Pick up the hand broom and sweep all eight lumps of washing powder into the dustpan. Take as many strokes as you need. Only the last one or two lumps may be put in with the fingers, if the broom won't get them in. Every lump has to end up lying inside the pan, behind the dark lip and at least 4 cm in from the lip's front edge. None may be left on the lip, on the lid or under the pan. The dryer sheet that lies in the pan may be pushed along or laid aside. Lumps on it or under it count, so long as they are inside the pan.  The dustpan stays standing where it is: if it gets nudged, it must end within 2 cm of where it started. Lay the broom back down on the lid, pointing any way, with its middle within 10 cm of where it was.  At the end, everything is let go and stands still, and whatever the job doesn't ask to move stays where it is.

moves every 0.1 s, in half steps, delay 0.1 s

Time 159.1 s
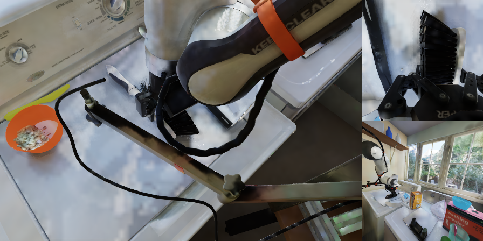C563 R488632322489599492418487445072e590502304

R421488507496530499490
R428498509496528499490
R443504511498522501490
R449508512498520501490
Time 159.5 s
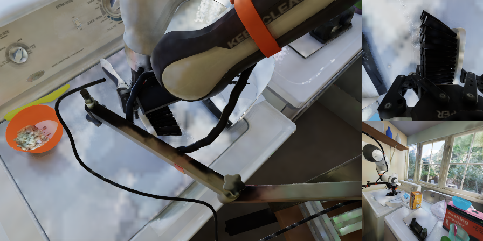C563 R480629321490599492412487454072e586505303

R455508510498518501490
R459506509498516501490
R459506509498516501490
R461506508500516500490
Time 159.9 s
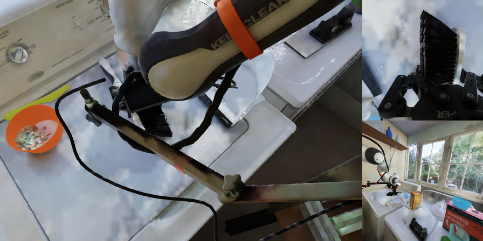C563 R476631322490599491409487459072e584508303

R461506508500516500490
R463504508500514500490
R469504508501512502490
R475502509501510502490
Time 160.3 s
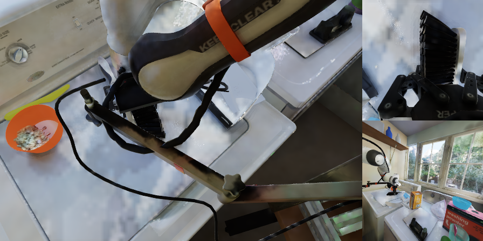C563 R473631322490599492408488463072e582510303

R479502508501508502490
R483500507501508502490
R483500507501508502490
R483500507501508502490
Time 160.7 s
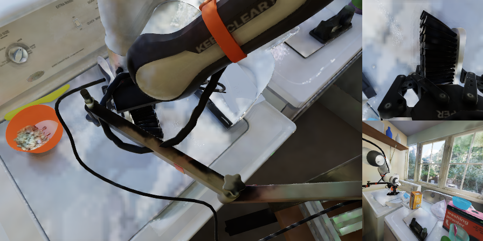C563 R472631322490599492407488464072e581511303

R485500506
R489502505
R495502503
hold
